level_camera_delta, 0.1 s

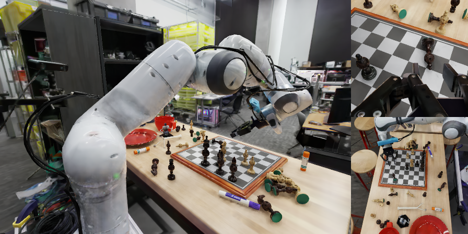R 288 304 812, -72 60 35, 44 0 90, 35. Camera 399, 0 26 97, 100 0 0

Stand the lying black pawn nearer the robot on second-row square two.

R509516510504500508499
